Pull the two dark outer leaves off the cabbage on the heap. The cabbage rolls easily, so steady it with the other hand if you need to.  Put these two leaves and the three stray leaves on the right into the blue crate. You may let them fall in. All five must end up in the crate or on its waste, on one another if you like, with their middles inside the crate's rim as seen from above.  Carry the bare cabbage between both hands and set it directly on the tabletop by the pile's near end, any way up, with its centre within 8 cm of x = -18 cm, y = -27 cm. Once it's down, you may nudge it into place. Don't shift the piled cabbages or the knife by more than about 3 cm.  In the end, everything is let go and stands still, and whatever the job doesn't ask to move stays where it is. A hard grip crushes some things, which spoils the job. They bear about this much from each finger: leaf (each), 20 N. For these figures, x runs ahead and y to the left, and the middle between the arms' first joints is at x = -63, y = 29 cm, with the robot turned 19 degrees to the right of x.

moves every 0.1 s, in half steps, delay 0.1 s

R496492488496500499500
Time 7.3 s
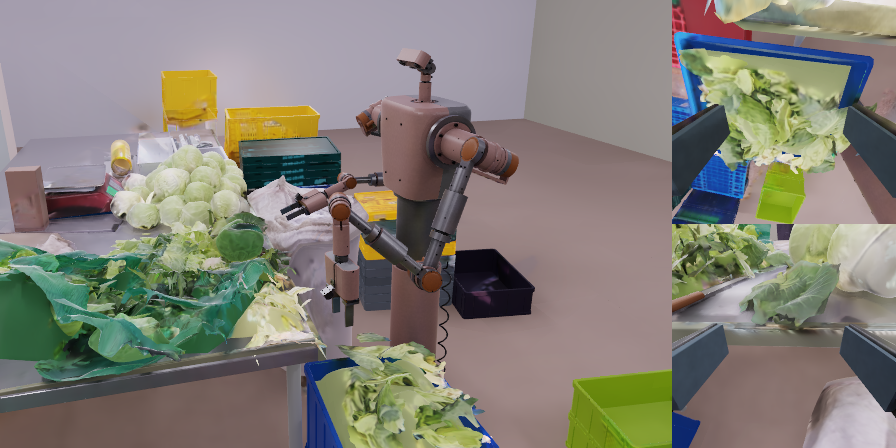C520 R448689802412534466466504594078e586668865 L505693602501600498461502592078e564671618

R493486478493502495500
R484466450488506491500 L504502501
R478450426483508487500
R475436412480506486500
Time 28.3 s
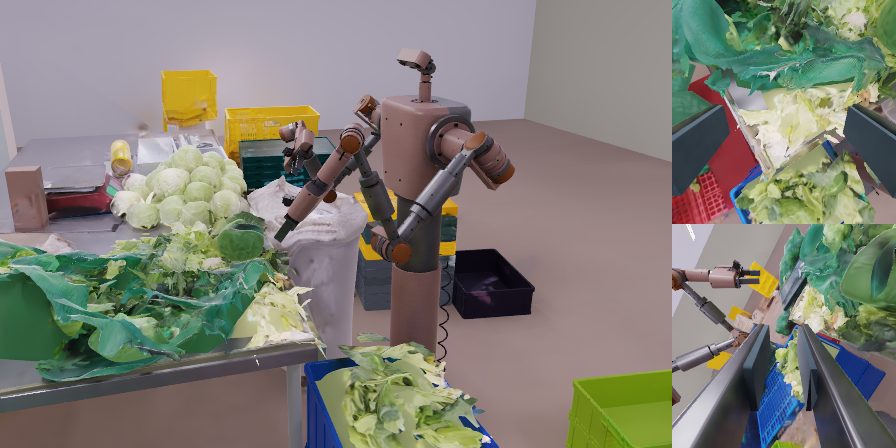C520 R467624727498531405443577527018e491674826 L467633605444581515527501596078e541647609

hold
hold
R495502496e501502503
R485506488499506497500e501502509
R473514480498512493500e502504518
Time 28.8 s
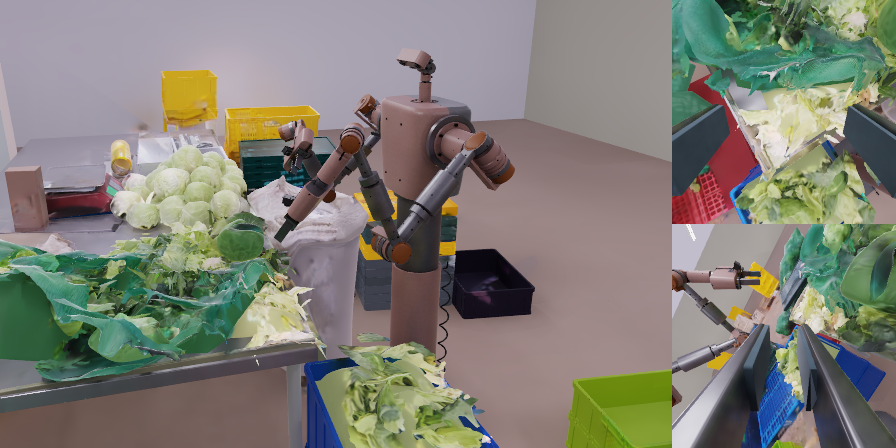C520 R466624726497531405444578527018e491674827 L467633605444581515527501596078e541647609

R462524469497518490500e504504525
R449534464497522490500e503504533
R444544462496524492500e503504537
R441552463495528492500e504502542
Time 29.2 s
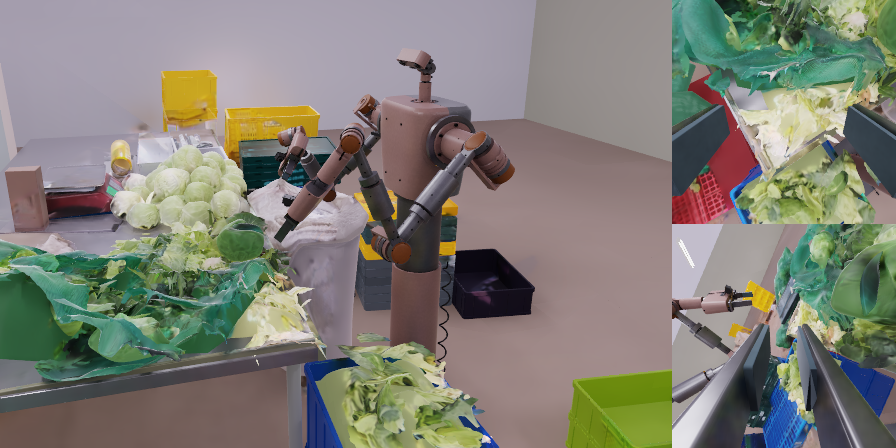C520 R456629719484528405454583532018e491674832 L467633605444581515527501596078e541647609

R442562466494528493500e504502546
R445568469495526496500e504500548
R450572475494522498500e504498548
R459572483492520504500e507498551
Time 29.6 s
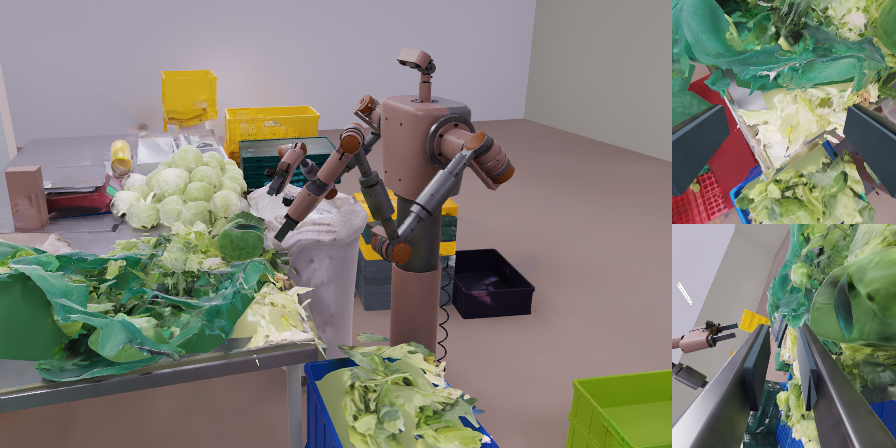C520 R444640713467523408464587535018e492675842 L467633605444581515527501596078e541647609

R472574490492516504500e509498552
R485572494492510505500e506496547
R492566497492508505500e506494543
R500560500494504504500e506494536
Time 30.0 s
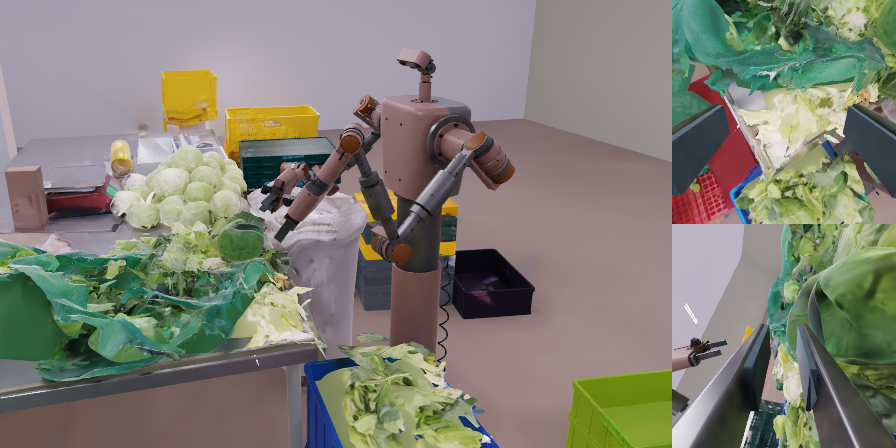C520 R440654711458515411465588531018e493674850 L467633605444581515527501596078e541647609

R508548501496502505500e504496529
R508536503497500503500e502496522
R506524502e501498513
R501512503e502500507
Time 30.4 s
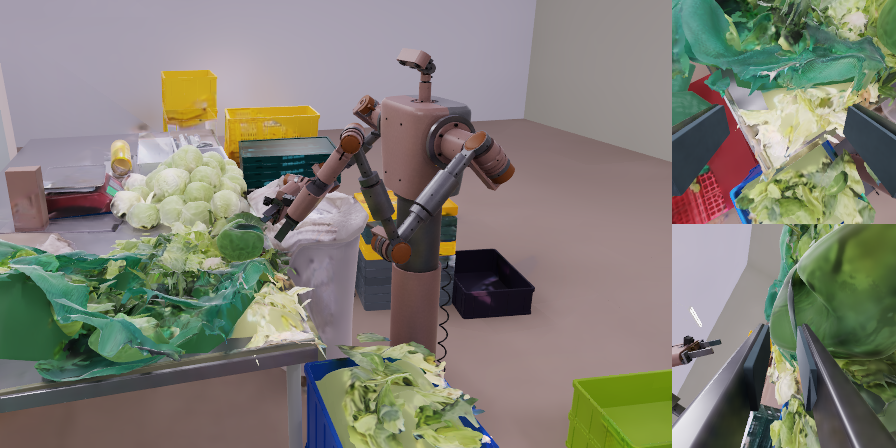C520 R441661711457512410463588529018e494673855 L467633605444581515527501596078e541647609

hold
hold
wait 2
R498504493496502505500
R496506488492504510500
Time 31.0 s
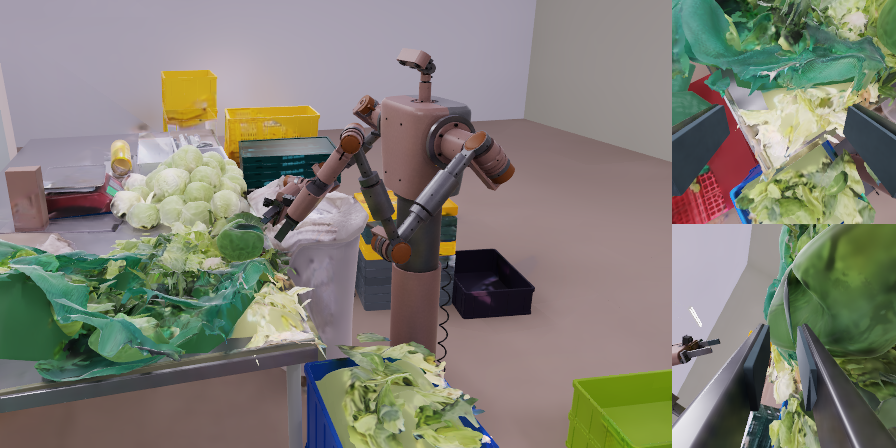C520 R440661712456510411462588528018e496674855 L467633605444581515527501596078e541647609

R491512479488506515500
R489516472485508518500
R494514481492504510500
R495508483496502505500
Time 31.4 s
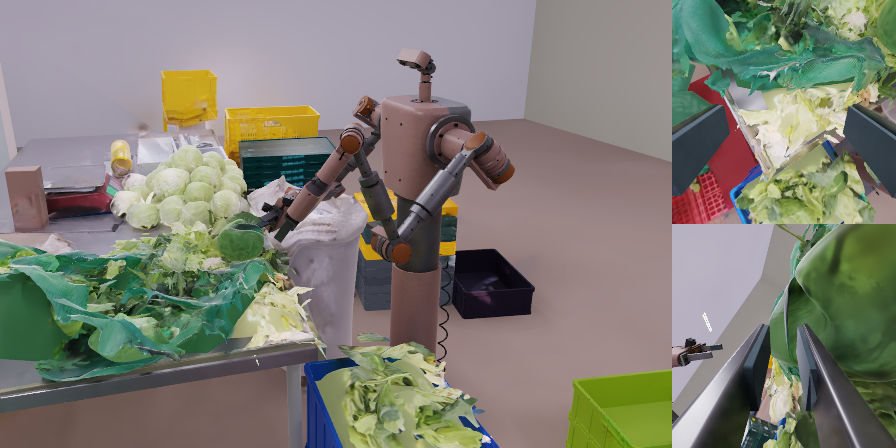C520 R440665707453499412455586523018e500678851 L467633605444581515527501596078e541647609

R492502482496502505500
R490504481496502505500
R496502488
R497502490
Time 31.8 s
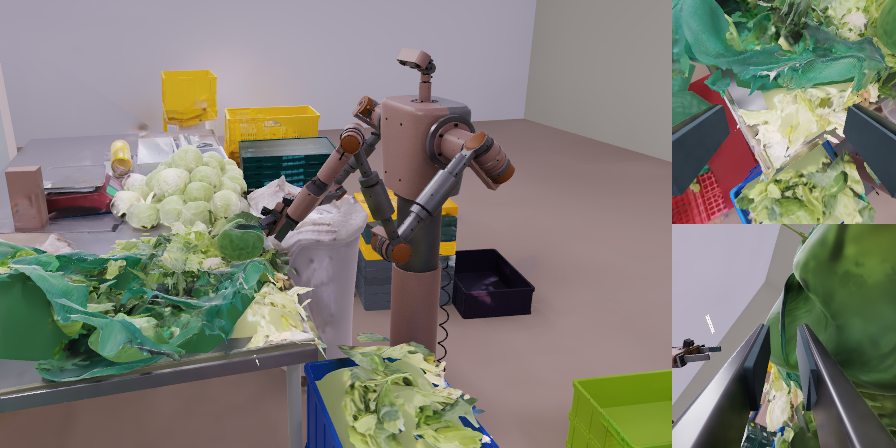C520 R437665704452495413452585522018e501679847 L467633605444581515527501596078e541647609

R495500490
R493498489
R491498488
R492500486
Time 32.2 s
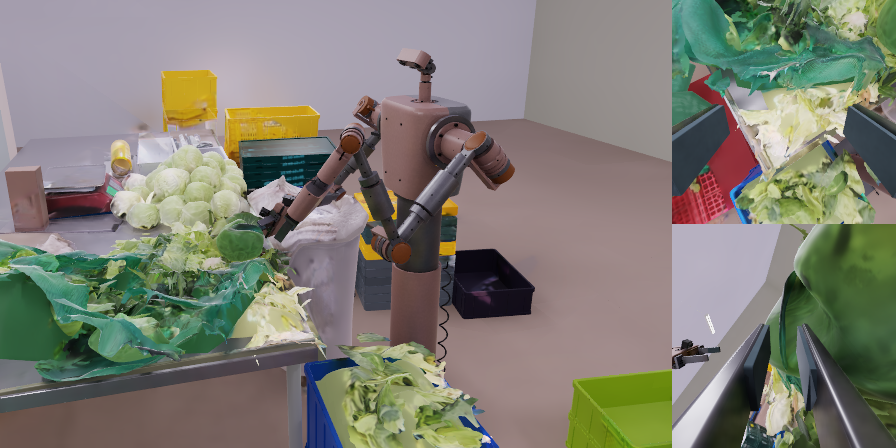C520 R436664702452495413452585522018e500679845 L467633605444581515527501596078e541647609

R495500492
R497500497500500500488
R500500500501500498488
hold
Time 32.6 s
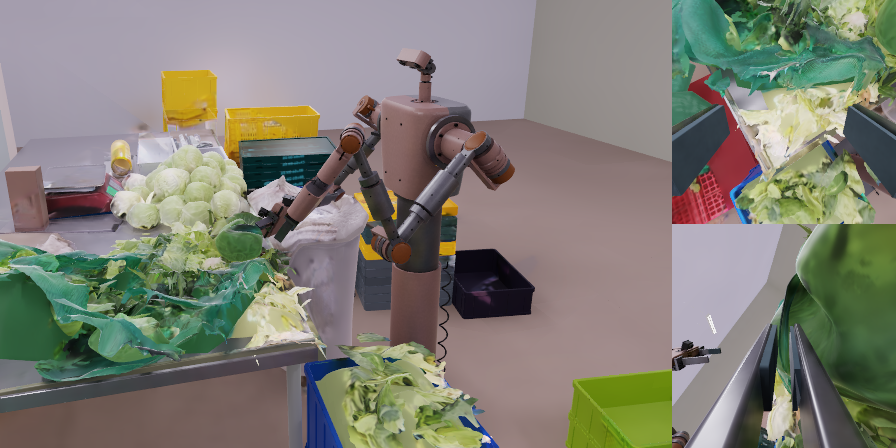C520 R436664701452494412452585521003e499679844 L467633605444581515527501596078e541647609

hold
hold
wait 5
R501496498
R503492497
